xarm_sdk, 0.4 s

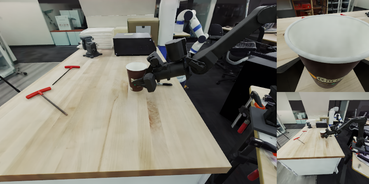R 518 153 86, 89 27 -36, 29 -96 0, 74. Camera 255 547 334, 46 -69 -56, -84 -55 -1
arm.set_servo_cartesian([517.8, 152.9, 86.3, -179.7, -69.2, 16.5])
arm.set_gripper_position(736)

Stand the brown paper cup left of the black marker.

arm.set_servo_cartesian([516.0, 175.3, 83.9, -179.9, -69.0, 18.9])
arm.set_gripper_position(750)
